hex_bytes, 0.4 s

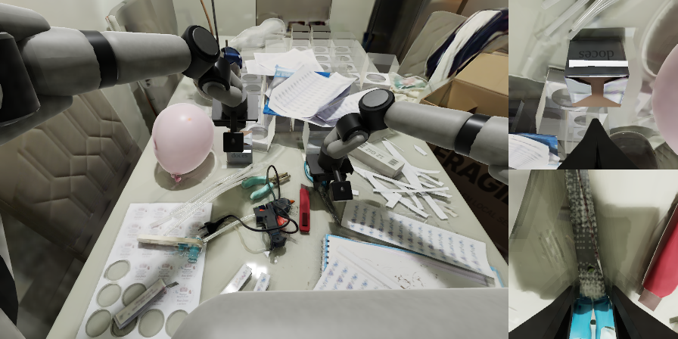R 177 513 437, -1 100 4, -100 0 -9, 32. L -44 384 524, 1 91 40, -100 0 2, 0. Base. Camera 525, -1 72 70, 100 1 0

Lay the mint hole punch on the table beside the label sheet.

7A082B6D07F1831812AFA800800800800800800FFF800800800
